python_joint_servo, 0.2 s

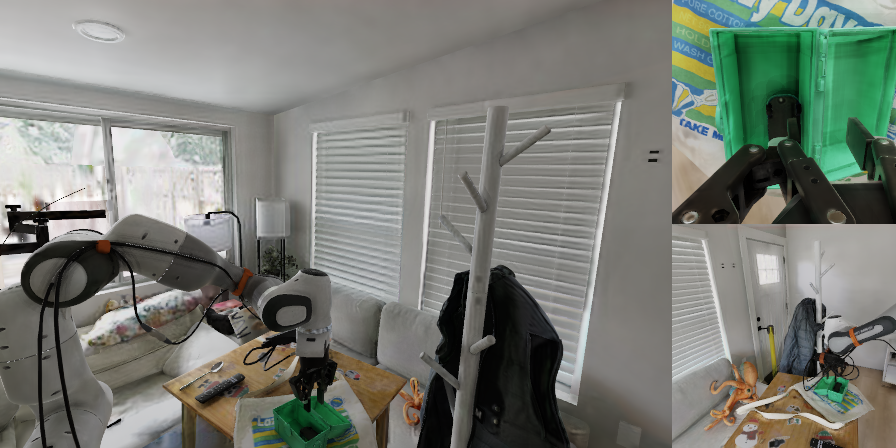R joints -24 -9 5 -131 0 123 75, 467 -160 89, 0 -1 -100, 100 -5 0, 41. Camera -54 -728 668, 71 69 -15, 70 -71 3
arm.servo_j([-0.421, -0.155, 0.092, -2.294, 0.000, 2.152, 1.303])
arm.gripper.move(0.041)

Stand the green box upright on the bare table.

arm.servo_j([-0.419, -0.161, 0.091, -2.295, 0.001, 2.141, 1.300])
arm.gripper.move(0.040)
